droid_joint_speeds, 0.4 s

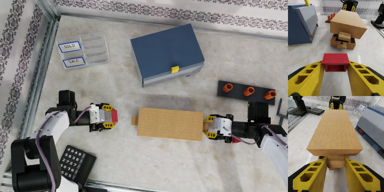R joints 4 103 58 -34 -59 -84, 313 -140 87, 4 86 -52, 99 2 11, 36. L joints 14 108 50 -34 69 91, 308 223 59, 21 -90 -38, -97 -24 3, 46. Camera 188 83 946, 24 3 -97, 13 -99 0

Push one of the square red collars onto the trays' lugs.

[-0.01, 0.00, 0.00, -0.02, 0.00, -0.01, 1.00, 0.01, 0.06, -0.09, 0.09, 0.06, -0.04, 1.00]
